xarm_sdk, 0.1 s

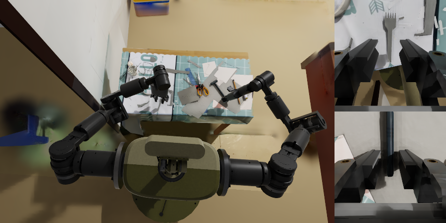R 462 -333 20, 18 13 -97, 56 -83 0, 24. L 404 80 60, -7 1 -100, -23 -97 0, 28. Camera -34 23 1257, 30 1 -96, 6 -100 1
right.set_servo_cartesian([461.8, -332.5, 20.0, -179.8, -13.0, 34.3])
right.set_gripper_position(264)
left.set_servo_cartesian([403.9, 80.4, 60.3, 179.8, 3.9, -13.2])
left.set_gripper_position(306)

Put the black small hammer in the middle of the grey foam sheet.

right.set_servo_cartesian([461.0, -330.9, 40.2, -179.7, -12.9, 34.5])
right.set_gripper_position(289)
left.set_servo_cartesian([403.6, 79.1, 44.3, 179.9, 3.9, -13.7])
left.set_gripper_position(327)
